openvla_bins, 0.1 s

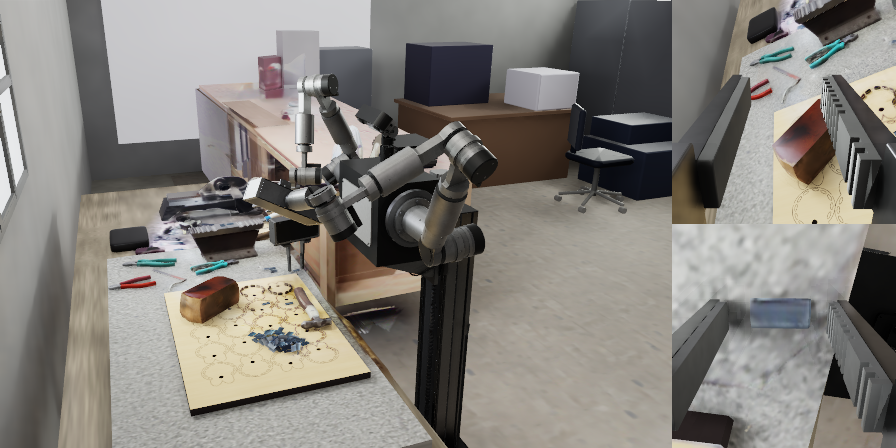R -132 138 2007, 1 94 34, 87 -18 47, 39. L -170 -39 1410, -47 5 88, 84 34 43, 28. Base. Head 0 51. Camera 835, 0 -94 -34

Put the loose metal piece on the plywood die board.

128 129 128 128 128 128 109 128 128 128 128 128 128 72 128 128 128 128 128
